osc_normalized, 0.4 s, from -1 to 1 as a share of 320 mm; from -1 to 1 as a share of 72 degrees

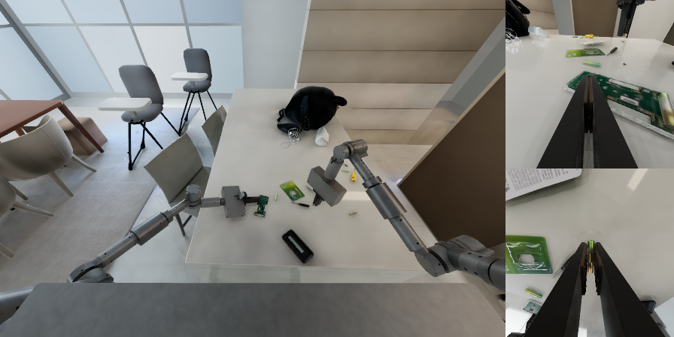R 533 -291 55, 1 1 -100, -89 -46 -1, 7. L 574 -14 18, 26 -93 -28, -96 -27 1, 0. Base. Camera 84 1 718, 71 0 -70, 0 -100 0

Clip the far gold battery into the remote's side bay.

[0.008, 0.001, -0.001, -0.007, -0.002, 0.041, 1.00, 0.000, 0.000, 0.000, 0.000, 0.000, 0.000, 1.00, 0.000, 0.000, 0.000]
